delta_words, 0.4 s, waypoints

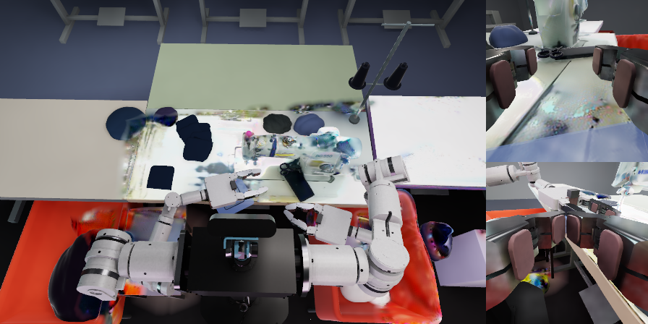R 186 1291 414, -91 17 38, 38 0 92, 17. L 86 1342 585, 94 14 30, 30 7 -95, 90. Camera 1393, -1 89 46, 100 1 0

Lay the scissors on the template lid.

L right 44 down 5 away 28 tipnear 3 ccw 5 tipright 1 open 2
